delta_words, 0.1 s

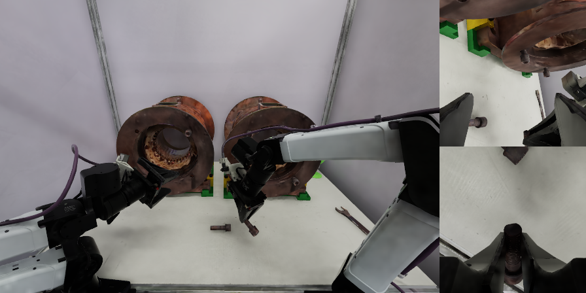R 72 397 425, -33 91 25, 79 12 60, 13. L -157 311 477, 44 8 90, 46 -87 -14, 73. Camera 500, 0 37 93, 100 0 0

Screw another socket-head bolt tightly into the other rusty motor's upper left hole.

R left 35 up 59 away 22 tipnear 1 cw 22 tipleft 19 close 13 L right 50 up 45 near 34 tipnear 10 cw 3 tipright 25 open 1
